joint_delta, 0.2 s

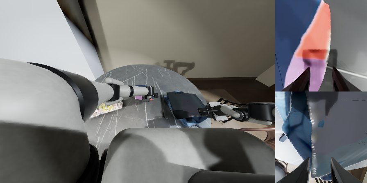R joints -77 93 -109 -109 -8 5 -19, 320 -393 146, 37 1 -93, 93 5 37, 28. L joints -49 3 -81 -65 9 54 -19, 540 -9 21, 36 3 -93, -93 -6 -36, 29. Torso joints 665. Base. Camera 63 61 620, 69 0 -72, 0 -100 0

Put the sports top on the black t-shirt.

R500500500500500500500502 L487513500457517517500501 B500500500
